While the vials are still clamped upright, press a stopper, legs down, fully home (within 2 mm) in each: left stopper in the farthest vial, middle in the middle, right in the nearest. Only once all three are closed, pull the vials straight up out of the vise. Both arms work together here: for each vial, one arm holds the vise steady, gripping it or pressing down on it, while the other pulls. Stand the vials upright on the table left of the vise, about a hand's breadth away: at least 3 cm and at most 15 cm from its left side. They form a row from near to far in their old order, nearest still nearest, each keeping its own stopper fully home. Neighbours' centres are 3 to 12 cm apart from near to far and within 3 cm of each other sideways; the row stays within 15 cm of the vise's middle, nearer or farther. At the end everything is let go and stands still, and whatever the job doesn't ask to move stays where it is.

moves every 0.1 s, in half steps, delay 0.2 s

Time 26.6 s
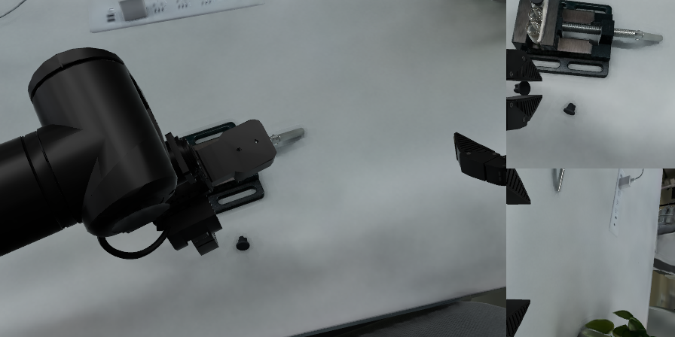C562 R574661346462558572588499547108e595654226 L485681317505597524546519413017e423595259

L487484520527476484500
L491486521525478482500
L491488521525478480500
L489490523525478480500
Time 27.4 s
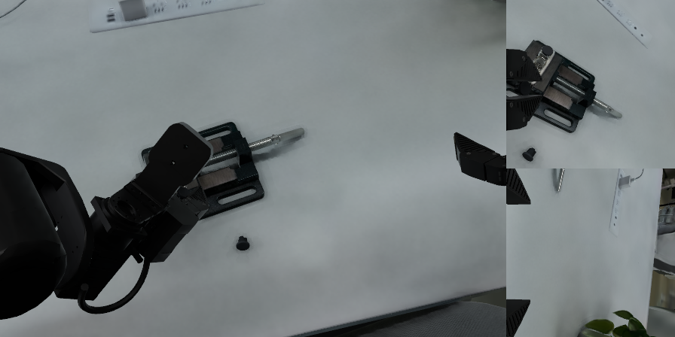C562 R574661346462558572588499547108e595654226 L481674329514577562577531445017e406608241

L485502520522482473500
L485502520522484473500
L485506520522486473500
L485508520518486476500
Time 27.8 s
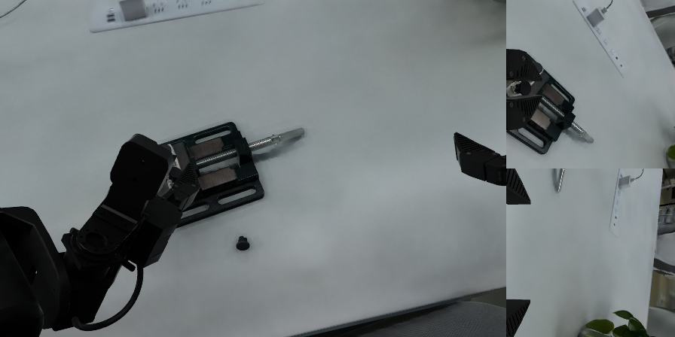C562 R574661346462558572588499547108e595654226 L478671335518560578589524461017e401614231

L486512512510490485500
L490508511510494485500
L492508513513494484500
L488514510510492485500
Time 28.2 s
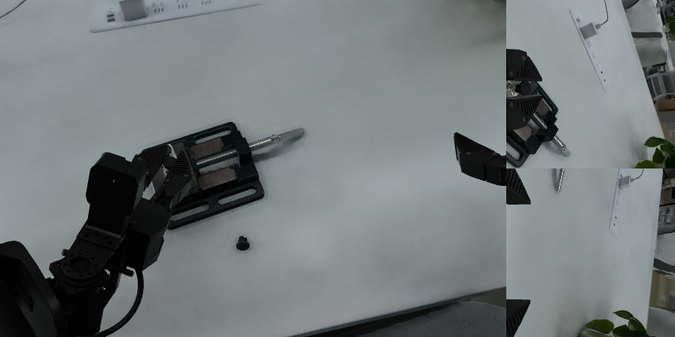C562 R574661346462558572588499547108e595654226 L476671339520547586594515470017e401620225

L493512507508494487500
L495512507510496487500
L495516505510496485500
L496520501506496489500
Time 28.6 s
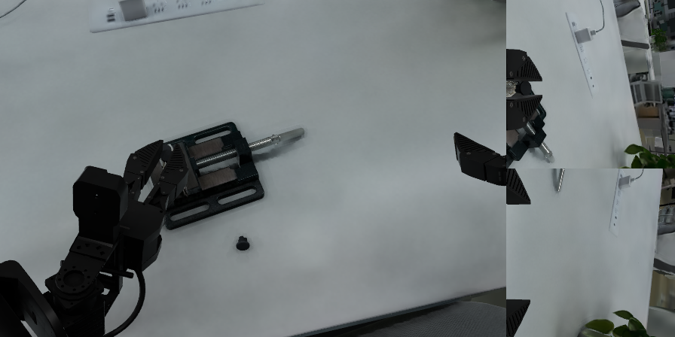C562 R574661346462558572588499547108e595654226 L474671341521537591597507475017e402624222

L496514499
L500504500
hold
hold
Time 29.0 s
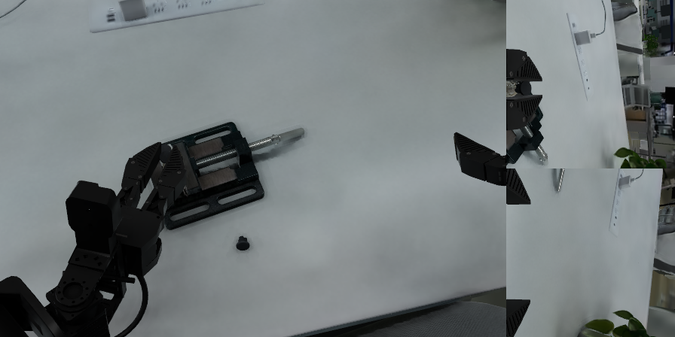C562 R574661346462558572588499547108e595654226 L474674342521532592597502477017e404628221

hold
L500506498
L498510498
L500512498
L502512498
L502512498
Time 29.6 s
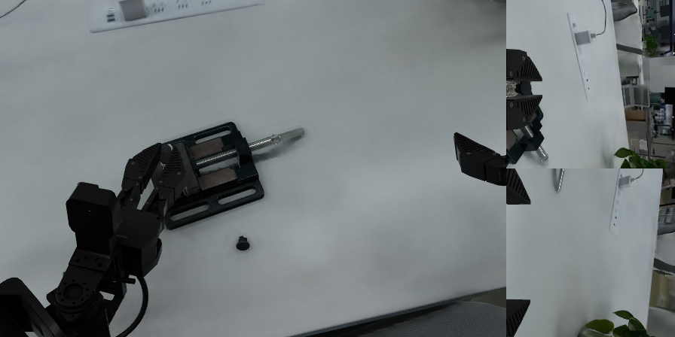C562 R574661346462558572588499547108e595654226 L474674342521532592597502477017e404628221

L498510500
L500510500
L502512500
L502514500
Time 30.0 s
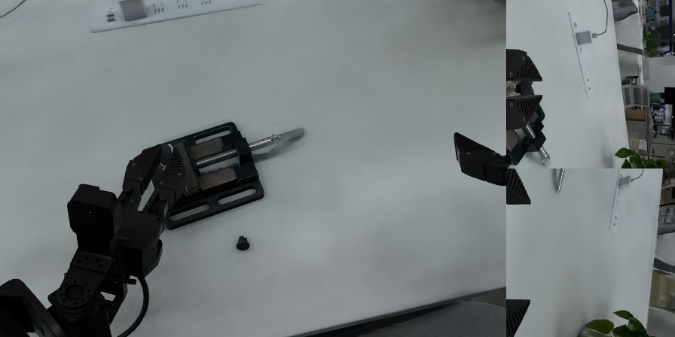C562 R574661346462558572588499547108e595654226 L474676342521532592597502477017e405629221

L500516500
L500512500
L500506500
hold
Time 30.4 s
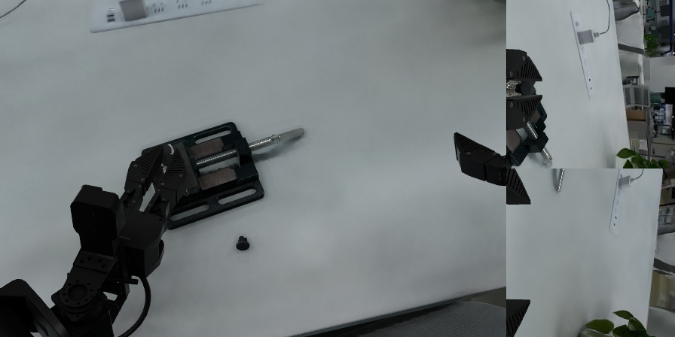C562 R574661346462558572588499547108e595654226 L474678343521532592597502477017e405630221

hold
hold
L500498498500500500514
L500496498500500500509
L498484498500500500506
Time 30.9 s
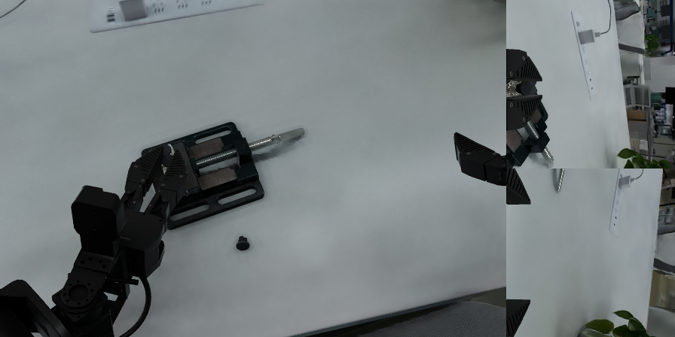C562 R574661346462558572588499547108e595654226 L474678343521532592597502477018e405630221

L496472497
L498472500
L498480502
L498494502500500500482
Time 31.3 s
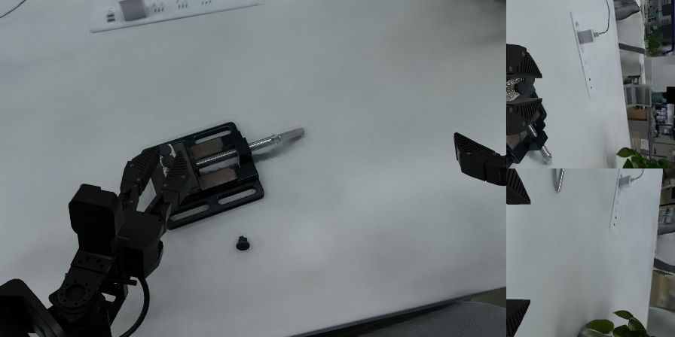C562 R574661346462558572588499547108e595654226 L474675342521533592597502477026e404629221

L495498503502500500482
L498506502502500500487
L500516500
L502522498
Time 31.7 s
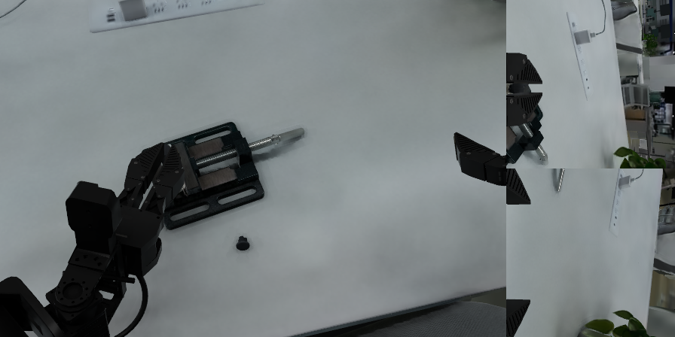C562 R574661346462558572588499547108e595654226 L474674342521532592597502477009e404628221

L500522498
L500516498
L501514496
L501502496
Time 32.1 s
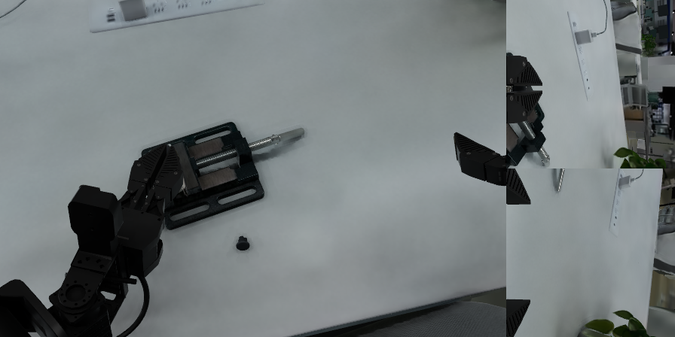C562 R574661346462558572588499547108e595654226 L474676342521531593597502477006e405629221

L503492496
L505482491493502507500
L508472489488504514500
L516466486483508522508
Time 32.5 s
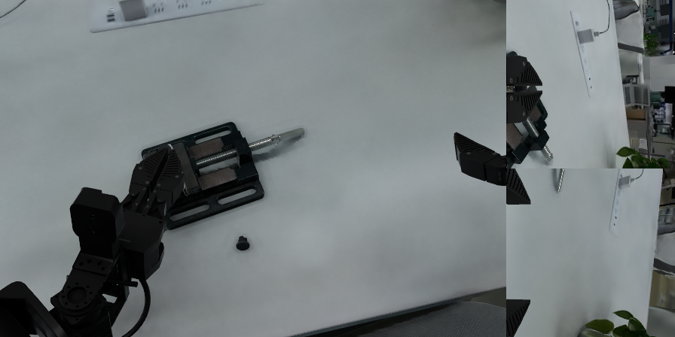C562 R574661346462558572588499547108e595654226 L474677341521533592597503477006e405629221

L523470481480510527508
L527474480479514529512
L528480478480516527508
L528484478480516527510e512478542
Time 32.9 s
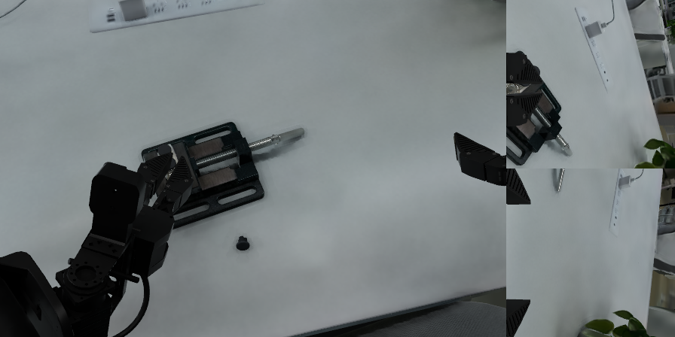C562 R574661346462558572588499547108e595654226 L477674337519550584594515470013e402621225

L528490478478516527507e521480548
L529490480478516523510
L524490485480516523507
L521496483478518523510
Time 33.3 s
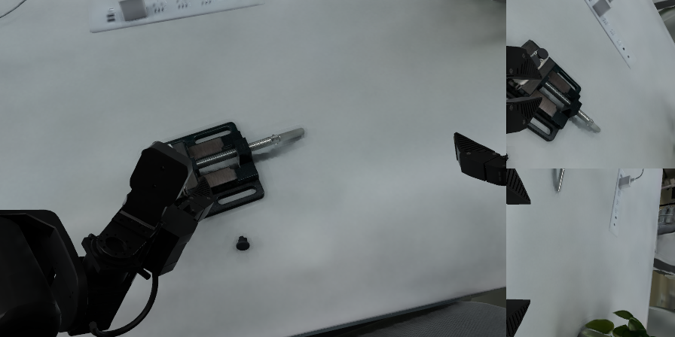C562 R574661346462558572588499547108e595654226 L483674331517568571586525455023e404616235

L521500483476520523507
L521506481476520523510
L521506481477520521507
L519508479475522520509
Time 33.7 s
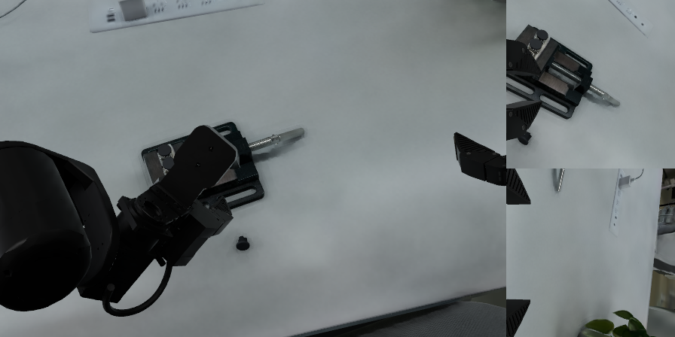C562 R574661346462558572588499547108e595654226 L488675326513582556574529439034e412610246

L519508483475522518507
L519510483475522518505
L517514482475522518500e556434547
L517514480473524516500e557426541
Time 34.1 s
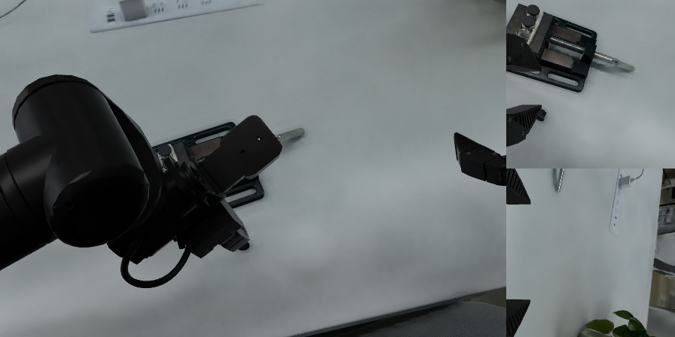C562 R574661346462558572588499547108e595654226 L493678320510592537559525423043e422602257

L506512489478522515500
L501508494486512510500
L501510494489510508500
L503512492487512506500e534460513
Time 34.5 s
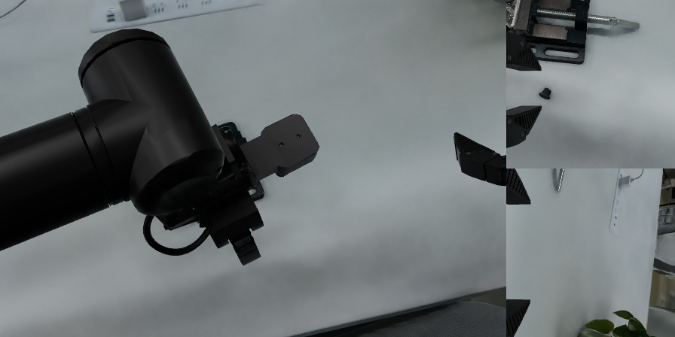C562 R574661346462558572588499547108e595654226 L497681316506598519544515412045e433592264

L505510493487514506500e537458512
L496508499489512508500
L498510498489510506500
L498512498489510504500
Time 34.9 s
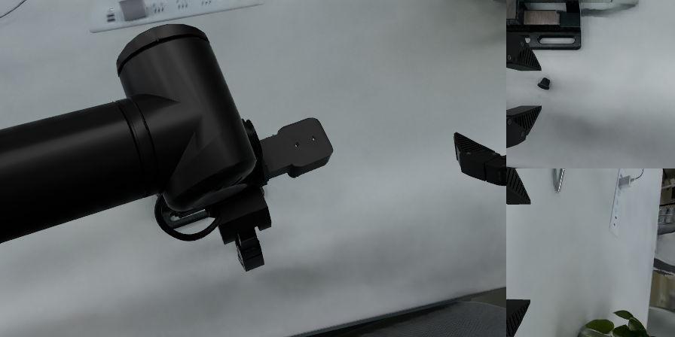C562 R574661346462558572588499547108e595654226 L499683314503600508535507407045e440585267

L498510500489508504500
L498504502495546503500
L495500505500584502500
L486502496501598504500e477478494
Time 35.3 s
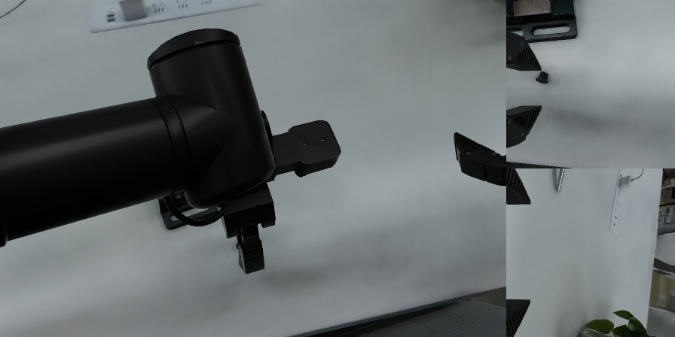C562 R574661346462558572588499547108e595654226 L500685313501600500523500403045e445583268

L486502496501596504500e473500494
L496504489498594500500
L495506493498596500500
L488502502500594502500
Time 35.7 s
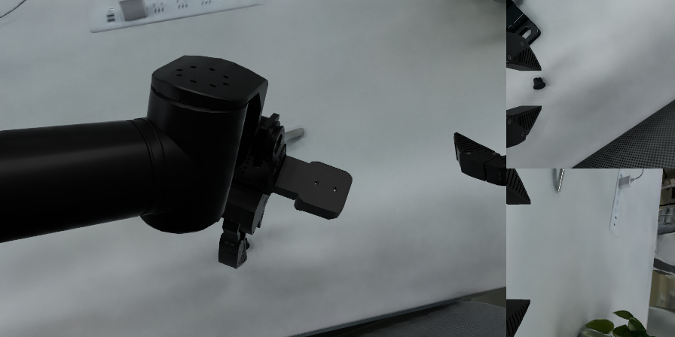C562 R574661346462558572588499547108e595654226 L500685314501600501455501411045e443579268

L491500505500594502500e506538503
L495500503500554502500e500536502
L504504499498510498500
hold
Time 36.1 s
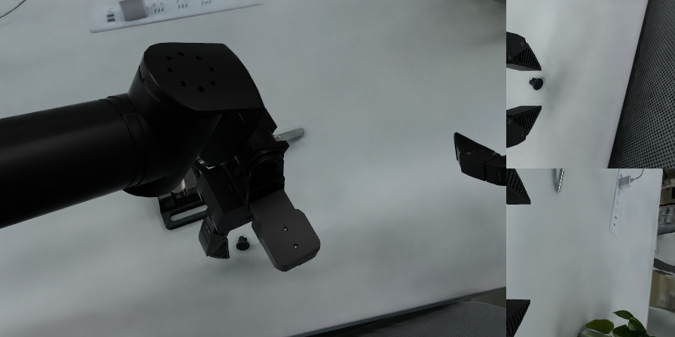C562 R574661346462558572588499547108e595654226 L498685313499600501409500458045e444582268

hold
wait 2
L500500498500542500500
L500500500500582500500
L500500502498554500500e528524504
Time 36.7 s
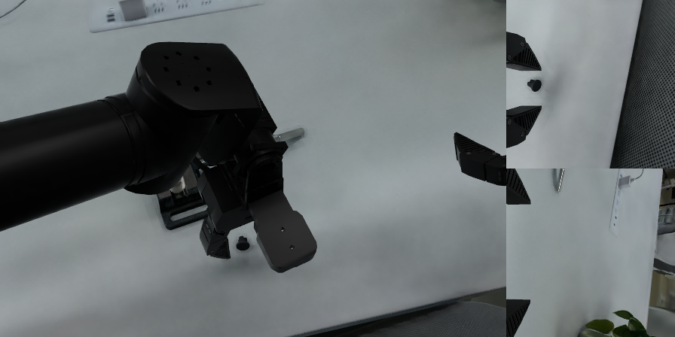C562 R574661346462558572588499547108e595654226 L499685313500600501406500465045e444584268

L497500504500512500500e504520501
hold
hold
hold
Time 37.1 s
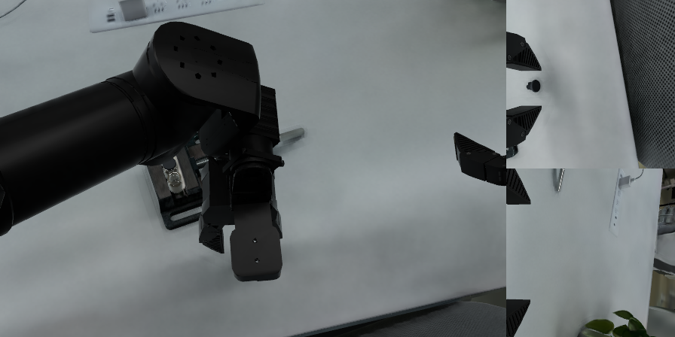C562 R574661346462558572588499547108e595654226 L499685313500600500400500495045e448587269

hold
L502510502500500500494
L502520502500500500494
L502530498498500500488
L500536498498500500488e501544496
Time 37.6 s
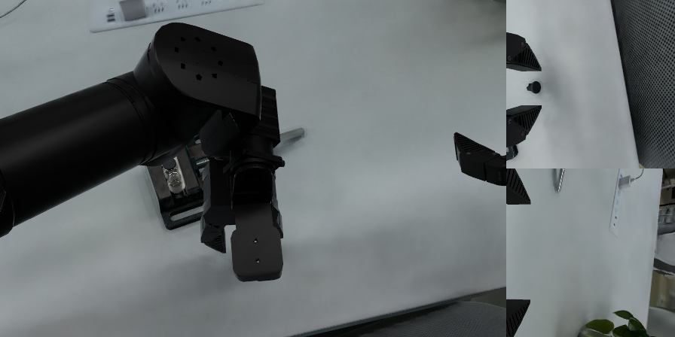C562 R574661346462558572588499547108e595654226 L499686314500600501400501494042e448588269

L498532498500498500490e497546495
L505526495498498498495
L502514498
L502510498
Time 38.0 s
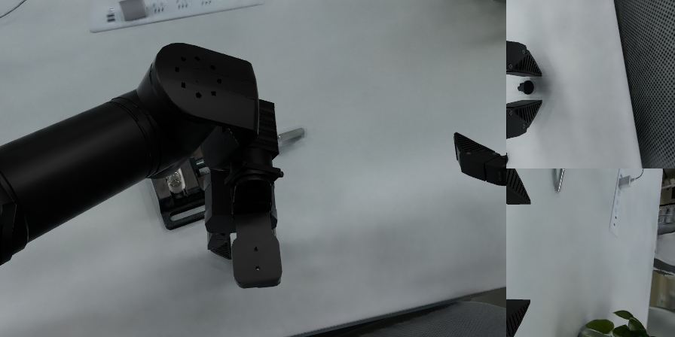C562 R574661346462558572588499547108e595654226 L499692314500600500400500494030e449594268

L500506498500500500494
L500504498500500500494e498514498
L500502500500500500488e498514498
L503500496498500500488
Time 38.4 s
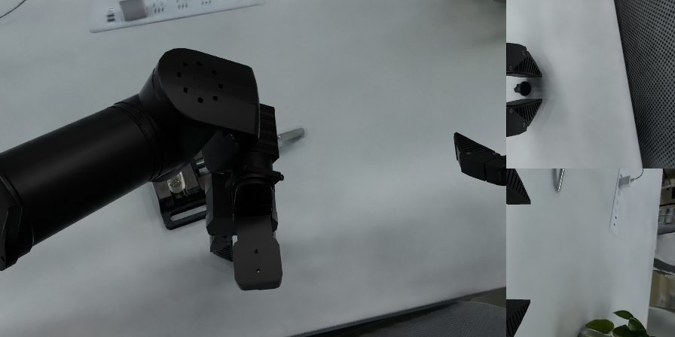C562 R574661346462558572588499547108e595654226 L499694314500600500400501494026e449596268

L500500500500500500488
L500500500500500500490
L498500500500500502494
L498500500500500502494
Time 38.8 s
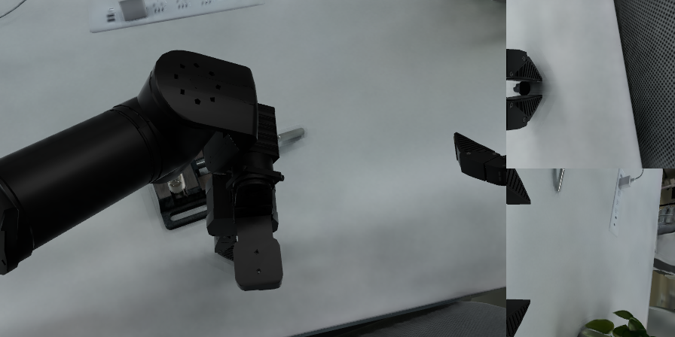C562 R574661346462558572588499547108e595654226 L500694313501600500400501494017e449597268

L500492500500500500494
L500482500500500500504
L500466502
L501454504
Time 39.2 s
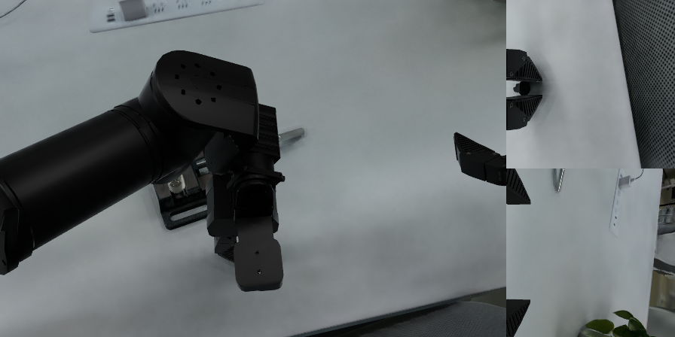C562 R574661346462558572588499547108e595654226 L499694313500600500400500494017e449597268

L501468504e486500498
L499486504e492508497
L505500497
hold
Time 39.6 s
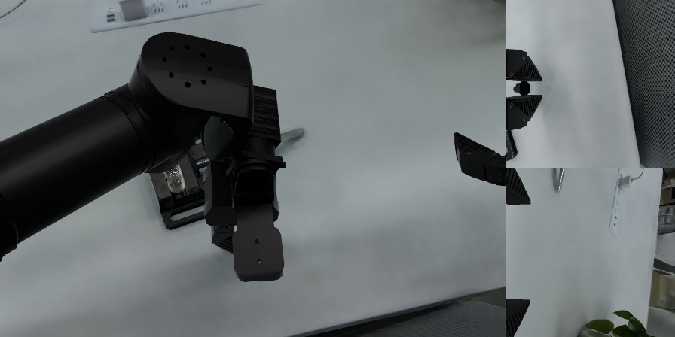C562 R574661346462558572588499547108e595654226 L499687314500600501400500494017e446595268

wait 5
L500500500500458500500
L500500500500418500500
L497502493498404500500
L503500490498404498500e459536480
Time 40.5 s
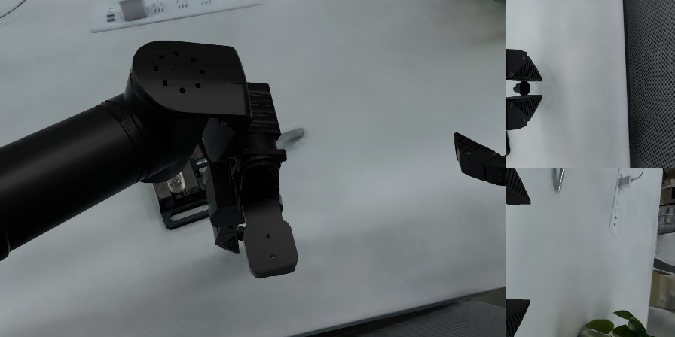C562 R574661346462558572588499547108e595654226 L499687315500600501404500473017e443596267

L503500492500404498500e472542482
L508500489500404498500
Re512496498 L507500491498404498500
Re514496498 L507500495500402498500
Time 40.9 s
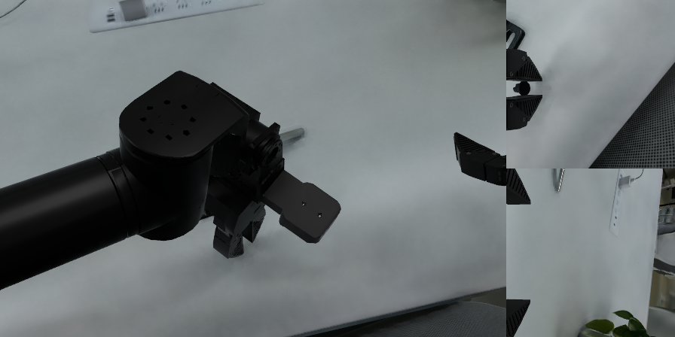C562 R574661346462558572588499547108e596654226 L498687314500600501445500417017e436602264

R504500499 L507500495500404500500
L509498495500404498500
L506492499507438495500
L504488499513472494500
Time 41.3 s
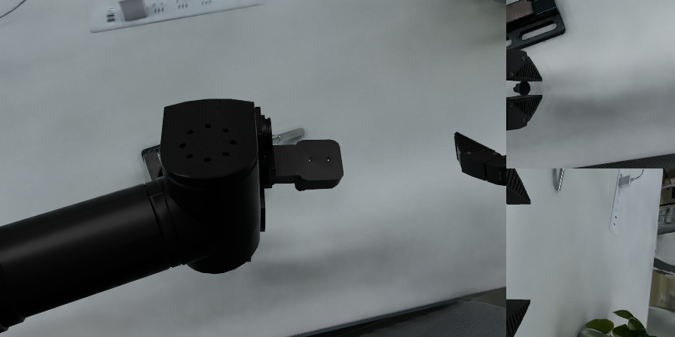C562 R574661347462558572588499547108e597653226 L498687314499600501513501401017e440609263

R482502499498496500486 L497478506522480491500
R466504499498490498486 L493474505528474490500e514636423
R442504497499486496474e516492517 L488480500531472482500e511642411
R458504498498490498480 L491486493524476485500e507610424
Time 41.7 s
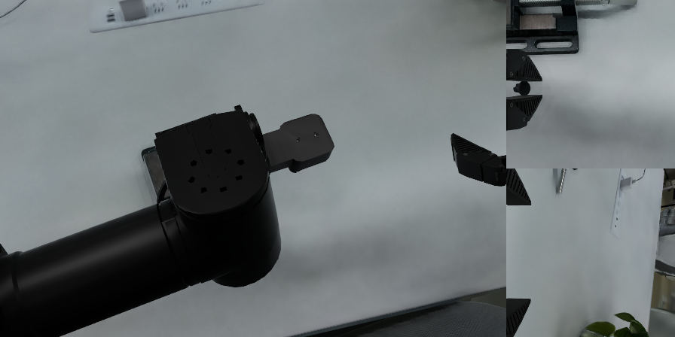C562 R572661346461559571588499548103e597653226 L498684317502599510534509406017e442618260

R482500499500496500487 L488494488516482490500e504576444
R498498502500500500495 L492502487505490495500e501540468
L499504494
hold
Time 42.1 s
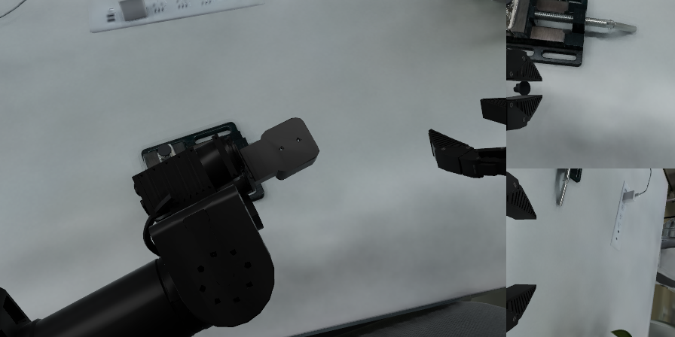C562 R566662346458560569585499553081e599652228 L497681317507597522544517412017e443632251

hold
hold
R482502499498494498488 L495494503509492495500
R464504499498490498488 L493488507515486492500
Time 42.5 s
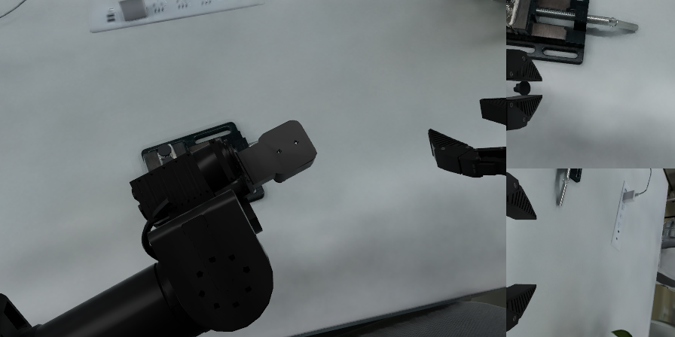C562 R566662346458560569585499553080e599652228 L497682316507597522545517412017e444634249

R442506495496486497479 L489490504518482489500
R430510494496484497485 L484488510520478487500
R450506497498488498490 L493494505514484490500
R450508497498488498484 L491494507514486488500
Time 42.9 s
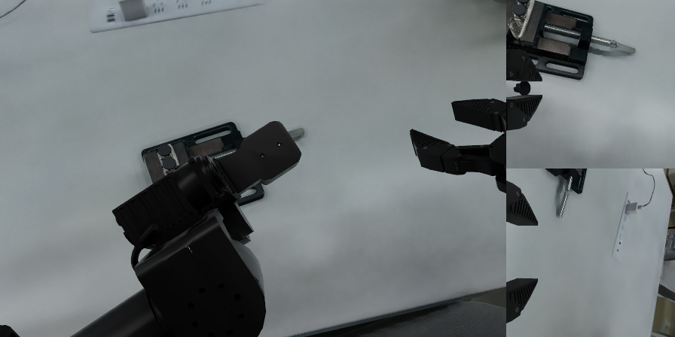C562 R558663345455562564581498559064e600652231 L495679319509593535555525420017e445640243

R438508497498486498487 L485488516518484487500
R442508495498488498490 L488492510516486488500
R442510495496488497485 L488490510516486486500e535540441
R434512496496486497487 L486490512519484483500e547546428
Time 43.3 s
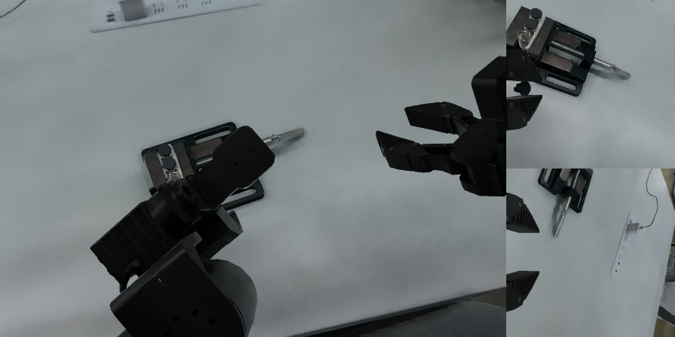C562 R546664344450563559575498566048e599651235 L492677321512587547565529430017e448648234

R444508498498486500490 L485496508515486484500
R442508497498486500485 L485494508515486484500
R436512496498486498487 L482490515519484483500
R442510495498488498491 L482494509514486486500
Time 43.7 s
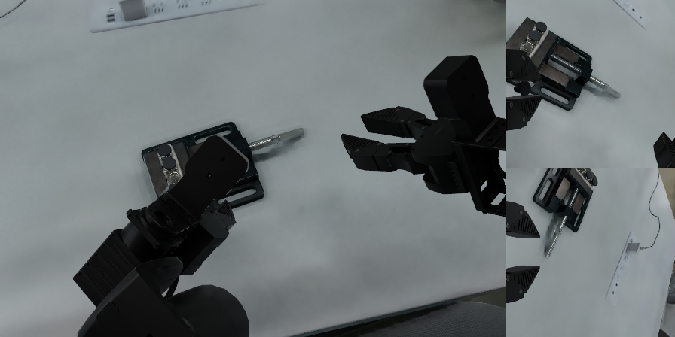C562 R535666344445564553569498573034e597651240 L489675324515580559575530440017e455655223

R442510495498488498485 L480496509515486484500
R432512496498486500487 L482490515519486481500
R440512495498486500490 L478496509515486484500e506510458
R442514495498486500484 L476494513515486484500e495508463
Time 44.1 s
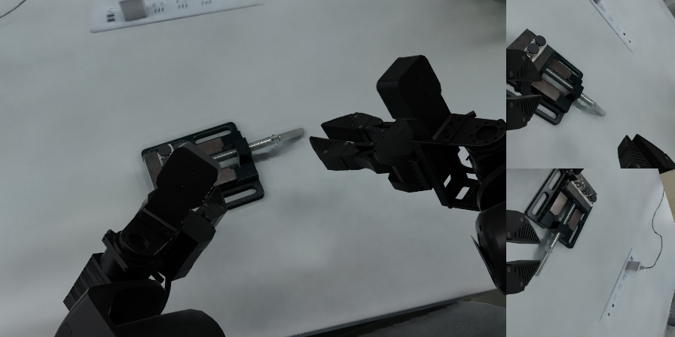C562 R523668343442566548562498579019e594650245 L487673328518570570583527451017e461658213

R434516496498486500487 L475492517519486481500
R442514493498488500493 L476496513517488484500
R440514493498486500500 L476500511515490484500
R434518494500484500500 L478494515517490480500e491504464
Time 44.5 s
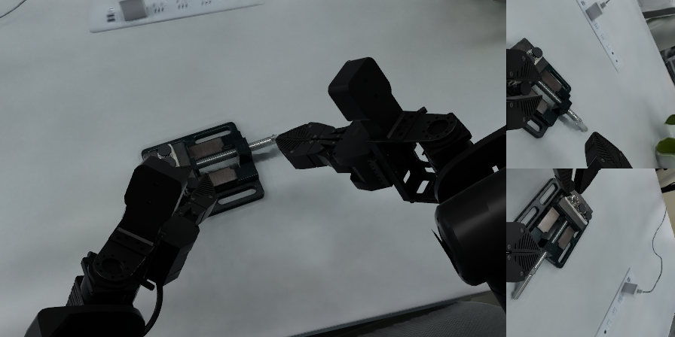C562 R511671342438567541554498584000e590649249 L483672331519558579590521462017e463660204

R442516495500488500500 L474500512515488484500
R452520495498490500500 L474506510512490488500
R458518498498490500500e495490519 L484506510512492486500e491500476
R464518497498490500500e499490520 L483508508510494487500e483500481
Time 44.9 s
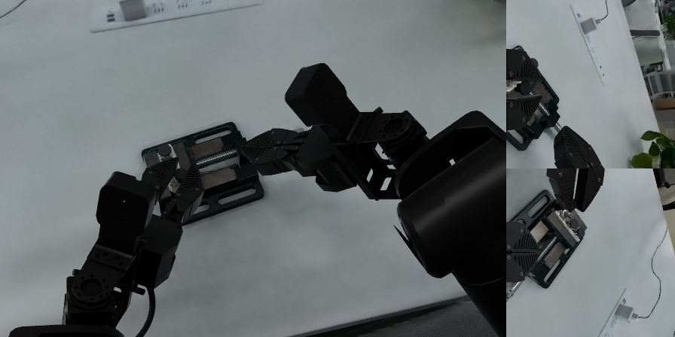C562 R500674341435567535546498589000e587648253 L480671334521546586594514470017e463660197

R476514500500492500500 L485508506508496489500
R484512500 L487504504505496493500
R488514498498496500500 L491506503503496494500e473500492
R486512498500496500500 L496506501505496495500e463500492
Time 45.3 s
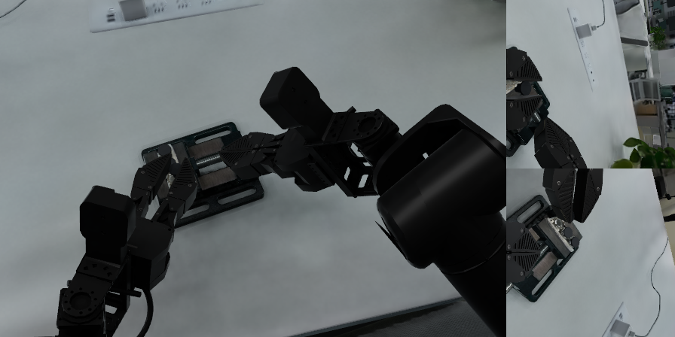C562 R493677341432567531541499591000e586647256 L477671336521538590596507474017e461661194

R488514498500496500500 L496506501505498497500
R490514497500496500500 L502506500505500495500
R490514499498496500500 L498508502505498495500e473498494
R490514499498496500500e507494509 L496508501503498494500e462498496
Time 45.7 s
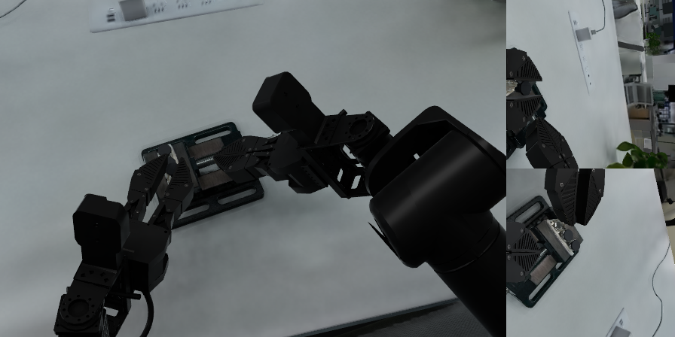C562 R491679340432567529538499592000e585646256 L476672336521534592597504476017e457660192

R494508499e509494509 L500506502
R502504500 L504498503
L502498502e488498502
Le488498500
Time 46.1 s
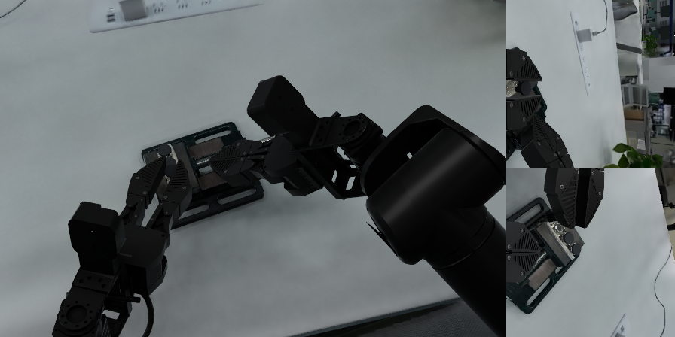C562 R490681340431567527536500593000e586646257 L476673336521532592597501477017e453660191

hold
hold
hold
hold
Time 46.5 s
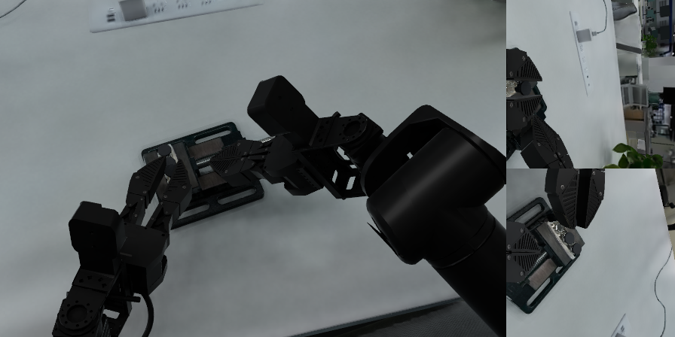C562 R490681340431567527536500593000e586646258 L476673336521532593597501477017e452660192

hold
hold
hold
hold
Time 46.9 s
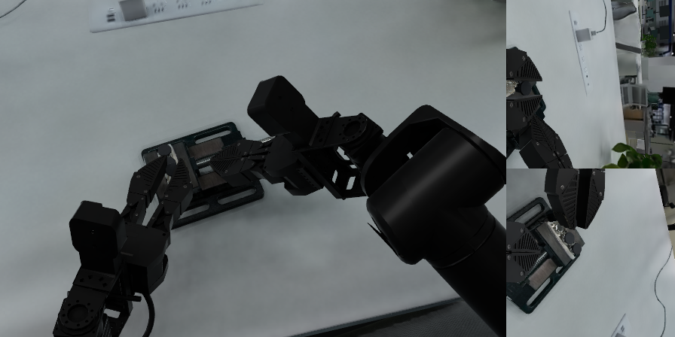C562 R490681340431567527536500593000e586646258 L476673336521531593597501477017e451660192

L500502500
L500506500
L500510500e467496501
L500510500e457494502
L500510500
L504510501
L500510500
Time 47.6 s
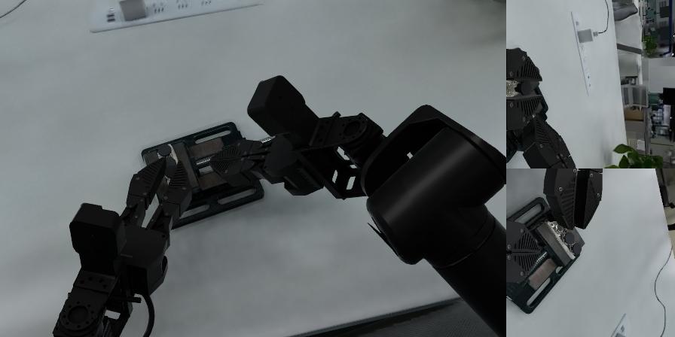C562 R490681340431567527536500593000e586646258 L476675336521531593597501477017e447659192

L498506502e469494505
L500508502e465492507
L500510502
L504514501
